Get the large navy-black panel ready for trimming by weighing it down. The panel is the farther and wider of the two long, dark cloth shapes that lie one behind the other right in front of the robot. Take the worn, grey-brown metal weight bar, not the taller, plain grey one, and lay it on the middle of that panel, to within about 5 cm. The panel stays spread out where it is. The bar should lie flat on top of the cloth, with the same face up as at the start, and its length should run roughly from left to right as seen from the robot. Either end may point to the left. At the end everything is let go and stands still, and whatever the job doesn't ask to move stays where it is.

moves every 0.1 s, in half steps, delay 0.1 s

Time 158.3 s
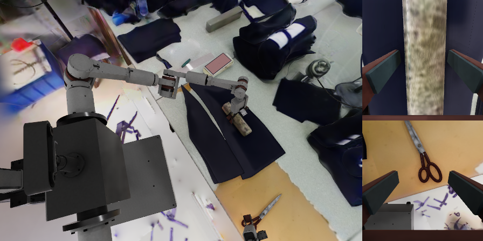C571 R588744206537592510525501403078e515742177 L588768343514596475415499447074e492705379 E500517

L497476505
L496466509
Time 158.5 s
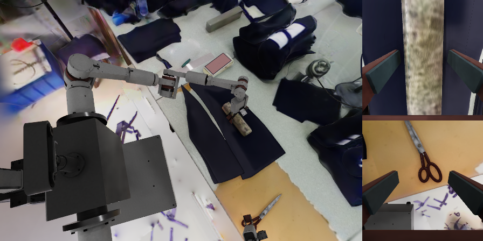C571 R588744206537592510525501403078e515742177 L587766343514596475415499447074e492705379 E500517

L495450513
L494440517
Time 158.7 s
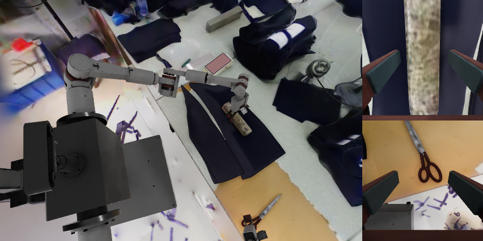C571 R588744206537592510525501403078e515742177 L586761344514596475415499447074e492703381 E500517

L494438517
L492438516
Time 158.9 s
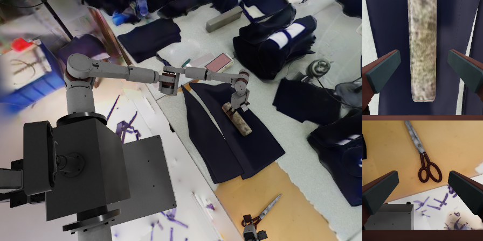C571 R588744206537592510525501403078e515742177 L585755346514596475415499447074e492701383 E500517

L494448515
L497458512e502492499
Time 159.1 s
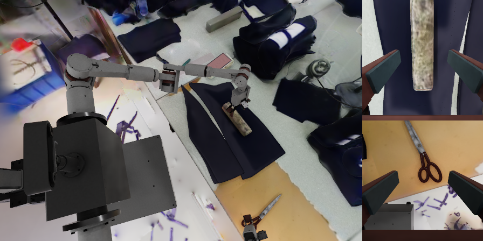C571 R588744206537592510525501403078e515742177 L584748348514596476415499447074e492699384 E500517

L498472508e502498492
L499482502
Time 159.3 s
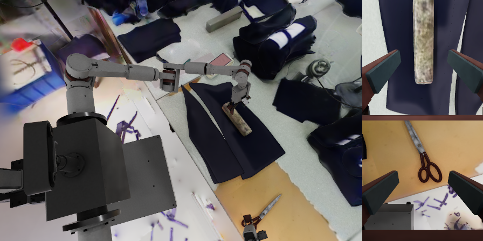C571 R588744206537592510525501403078e515742177 L584746349514596475415499447074e493699384 E500517

L500492500
hold
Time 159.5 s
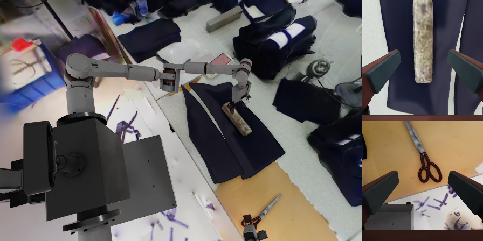C571 R588744206537592510525501403078e515742177 L584745349514596475415499447074e493699383 E500517

hold
hold
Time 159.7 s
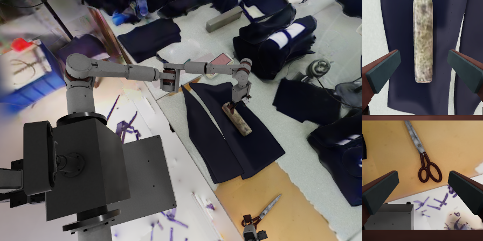C571 R588744206537592510525501403078e515742177 L584745349514596475415499447074e493699383 E500517

hold
hold
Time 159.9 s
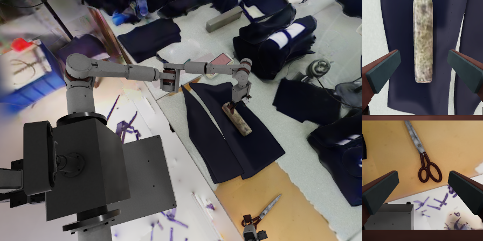C571 R588744206537592510525501403078e515742177 L584745349514596475415499447074e493699383 E500517

hold
hold
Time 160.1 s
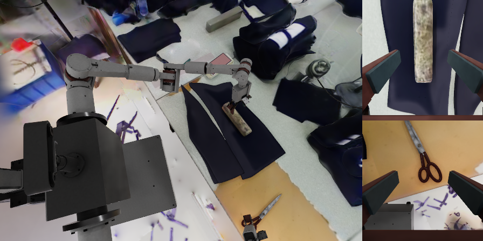C571 R588744206537592510525501403078e515742177 L584745349514596475415499447074e493699383 E500517

hold
hold
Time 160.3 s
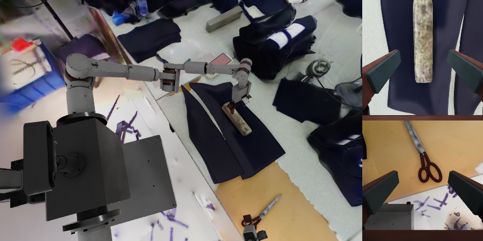C571 R588744206537592510525501403078e515742177 L584745349514596475415499447074e493699383 E500517

hold
hold
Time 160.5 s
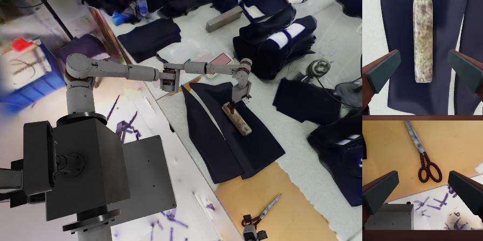C571 R588744206537592510525501403078e515742177 L584745348515596475415499447074e493699383 E500517

hold
hold
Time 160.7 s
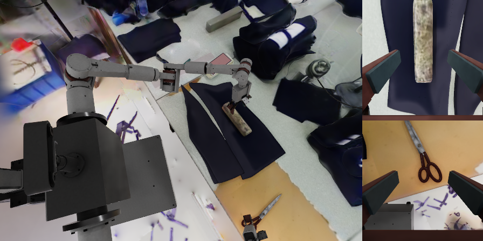C571 R588744206537592510525501403078e515742177 L584745348515596475415499447074e493699383 E500517

done
